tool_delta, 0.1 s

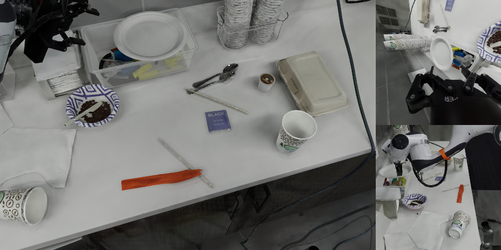R -241 574 640, 64 63 44, -53 77 -34, 88. Camera 804, 1 85 52, 100 -2 0

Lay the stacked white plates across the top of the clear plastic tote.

R504499496501503500500
